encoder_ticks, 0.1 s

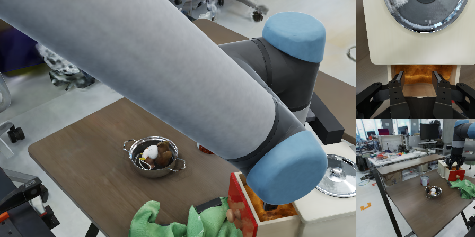R joints -201 -51 98 -137 -90 6, 642 -103 98, 0 0 -100, -46 -89 0, 46. Camera 234 -366 634, 50 59 -64, 77 -64 0
-239,1472,3160,487,1024,2118,46

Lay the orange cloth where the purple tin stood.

-251,1474,3169,482,1023,2107,46
